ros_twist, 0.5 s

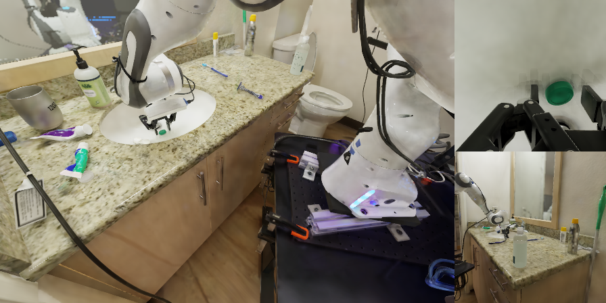R 648 -207 -123, 7 -8 -99, 71 70 0, 51. Camera 301 341 369, 9 -69 -71, -99 -17 4

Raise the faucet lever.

twist: {linear: {x: 0.001, y: 0.004, z: 0.185}, angular: {x: -0.05, y: -0.08, z: 0.05}}
gripper: {position: 0.011}
